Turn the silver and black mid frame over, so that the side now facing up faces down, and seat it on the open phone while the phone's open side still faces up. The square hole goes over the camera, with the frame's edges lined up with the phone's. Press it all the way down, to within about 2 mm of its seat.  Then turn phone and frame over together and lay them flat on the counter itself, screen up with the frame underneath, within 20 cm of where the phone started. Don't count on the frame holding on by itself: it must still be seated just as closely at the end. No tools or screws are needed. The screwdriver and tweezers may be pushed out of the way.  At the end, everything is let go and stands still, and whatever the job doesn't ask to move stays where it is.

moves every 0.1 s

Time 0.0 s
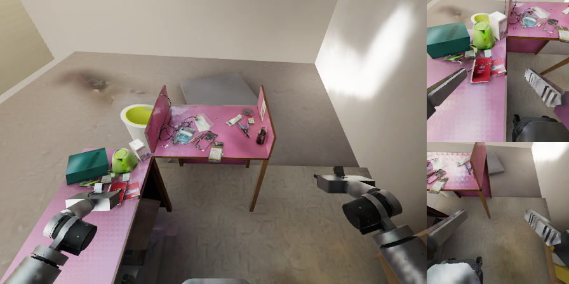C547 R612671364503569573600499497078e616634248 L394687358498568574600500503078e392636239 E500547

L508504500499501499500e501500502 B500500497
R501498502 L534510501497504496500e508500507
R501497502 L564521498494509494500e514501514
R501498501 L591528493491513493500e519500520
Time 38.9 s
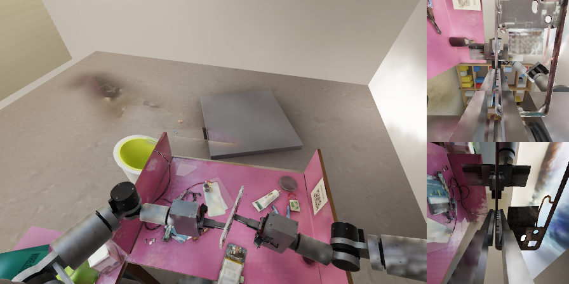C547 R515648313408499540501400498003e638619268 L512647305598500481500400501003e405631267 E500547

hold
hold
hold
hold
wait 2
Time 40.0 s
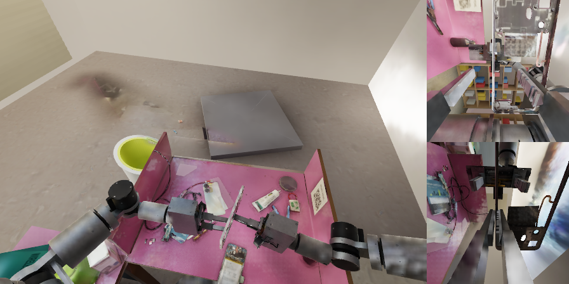C547 R515648313408499540501400498003e638619268 L510646307598500481501400502065e403632267 E500547

L485489512499493498521e480504493
L486489512497486495500
L487490511497483495500
L487491511496483495500
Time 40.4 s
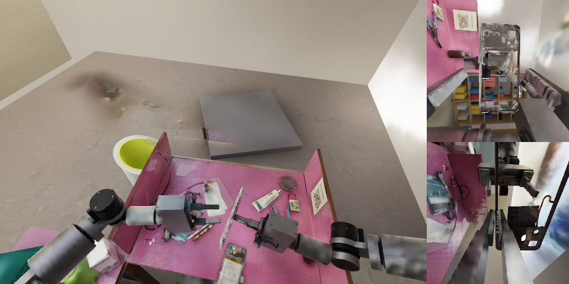C547 R515648313408499540501400498003e638619268 L504640312600493502493400504078e397635258 E500547

L486492510496484495500
L486491511497484495500
L492496506498491497500
hold
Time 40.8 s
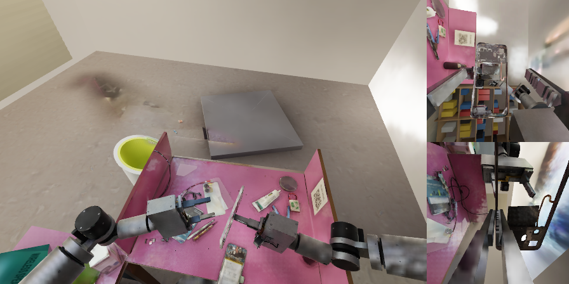C547 R515648313408499540501400498003e638619268 L500638315597489519487401507078e396637246 E500547

hold
hold
hold
R501506498498500496497
R502512496496499492497
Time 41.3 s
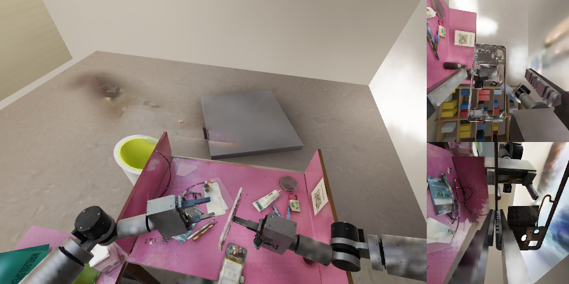C547 R515650312408504539496400500003e638618268 L499638316597489519487401507078e396637246 E500547

R503513495496498491498
R504513496497498492498
R503513496497498492498
R503514496496498491498
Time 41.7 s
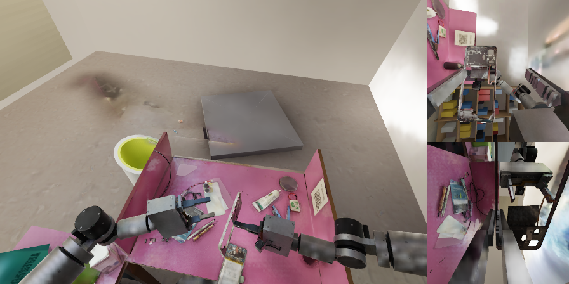C547 R516655310408518535483402506003e641616270 L499638316597489519487401507078e396637246 E500547

R504514496496498491498
R503513496496498492498
R503512496496498492498
R503513495496498492498
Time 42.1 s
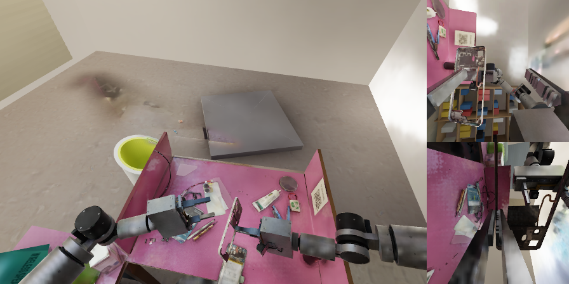C547 R518661308410532531470405510003e642613272 L499638316597489519487401507078e396637246 E500547

R503514495496498491498
R503512496496499492498
R503511496496499492498
R503513495496498491498
